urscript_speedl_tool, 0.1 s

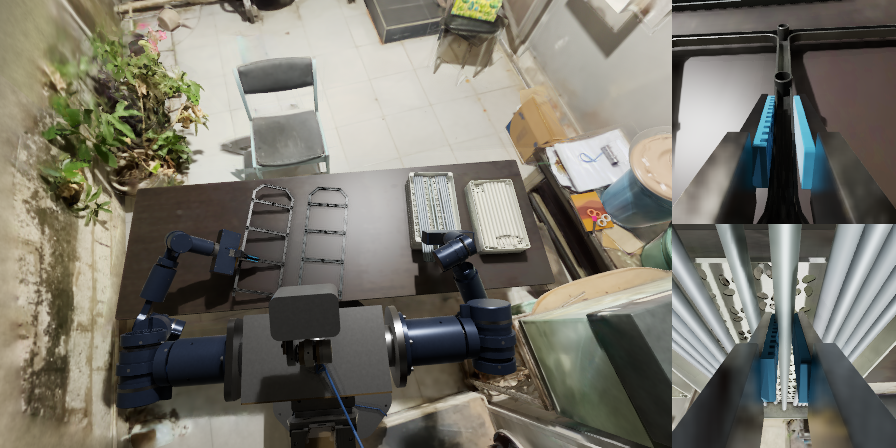R 379 1161 417, 1 89 45, -100 1 0, 8. L -337 1223 329, 73 68 -4, -11 5 -99, 11. Camera 1277, -1 93 37, 100 1 0

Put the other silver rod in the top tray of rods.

speedl(in_tool([0.012, 0.000, 0.016, 0.00, 0.07, 0.00]), a=5) # right
rq_move(255) # right
speedl(in_tool([-0.029, 0.013, 0.045, 0.07, 0.33, -0.03]), a=5) # left
rq_move(255) # left
